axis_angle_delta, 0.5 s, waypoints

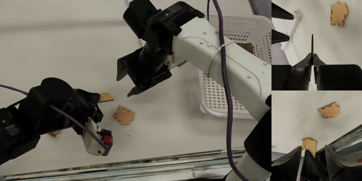R 267 -30 135, -3 18 -98, -85 -53 -7, 48. L 233 49 119, 35 -71 -61, -60 33 -73, 2. Camera 21 5 719, 37 -9 -93, -2 -100 9

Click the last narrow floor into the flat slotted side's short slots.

right position: -1.5 2.9 0.1; rotation: 0.39 -0.52 0.76 28.3; gripper: 4.8
left position: -1.0 4.9 0.5; rotation: 0.11 0.76 0.64 29.3; gripper: 0.0
